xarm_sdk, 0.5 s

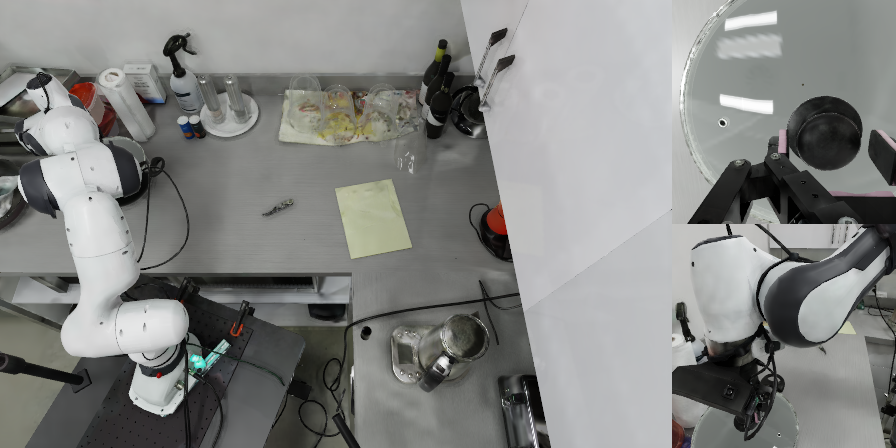R 467 527 154, 0 0 -100, 94 35 0, 61. Camera -43 -504 1328, 42 16 -89, 35 -93 0
arm.set_servo_cartesian([467.0, 527.4, 153.6, -179.8, -0.1, 110.7])
arm.set_gripper_position(595)

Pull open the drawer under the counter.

arm.set_servo_cartesian([466.2, 526.7, 218.4, -179.9, -0.2, 110.7])
arm.set_gripper_position(654)
